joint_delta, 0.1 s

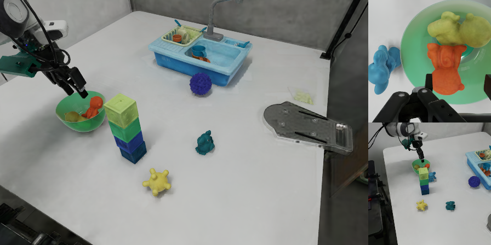R joints 32 34 -13 -122 -16 157 38, 557 154 121, 13 -20 -97, 3 98 -20, 63. Camera 214 -369 556, 63 29 -72, 43 -90 1

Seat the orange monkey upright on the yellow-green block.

R516520483511482511513501
